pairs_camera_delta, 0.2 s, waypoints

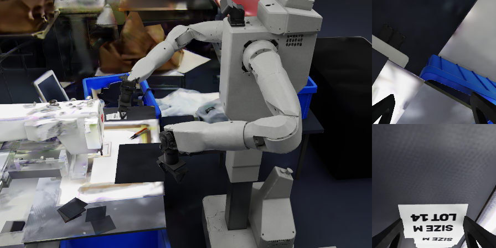R -360 -57 2124, -26 82 51, 14 55 -82, 66. L -54 219 1569, 4 81 59, 65 43 -63, 84. Base. Head -8 55. Camera 1540, 0 -83 -56

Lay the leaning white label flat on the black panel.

R: position x=+7 y=-1 z=-5 rotation rx=+0.3 ry=+0.0 rz=-0.6 grip=-6 | L: position x=+0 y=+0 z=+0 grip=+1 | base forward=+0 left=+0 turn_left=+0.0
